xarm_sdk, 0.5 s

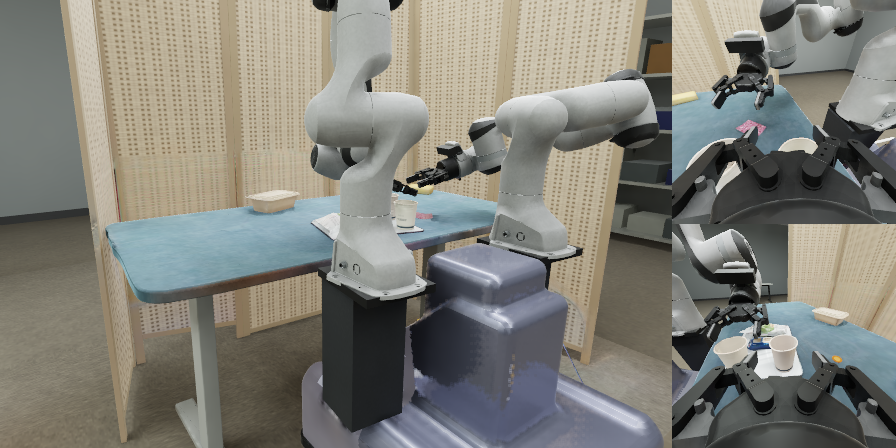R 391 -203 125, 24 92 -31, 97 -25 0, 85. L 302 -107 121, -15 -93 -35, -99 16 -2, 85. Camera -788 770 364, 84 -48 -25, -49 -87 0
right.set_servo_cartesian([390.8, -203.0, 124.9, -179.8, -72.0, 75.4])
right.set_gripper_position(849)
left.set_servo_cartesian([302.1, -106.5, 120.8, -177.0, -69.5, -102.1])
left.set_gripper_position(850)

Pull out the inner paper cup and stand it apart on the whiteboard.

right.set_servo_cartesian([391.5, -202.3, 126.4, -180.0, -72.3, 75.5])
right.set_gripper_position(845)
left.set_servo_cartesian([341.8, -13.0, 185.1, -179.6, -36.0, -99.7])
left.set_gripper_position(848)
